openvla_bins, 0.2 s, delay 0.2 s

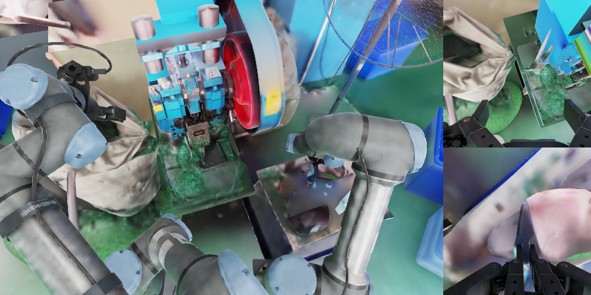R 458 79 1304, 0 54 84, 93 30 -19, 9. L -324 -81 753, 3 7 100, 100 0 -3, 87. Camera 1053, 0 -54 -84

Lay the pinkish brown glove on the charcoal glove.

127 129 130 128 128 128 0 128 128 128 128 128 128 255
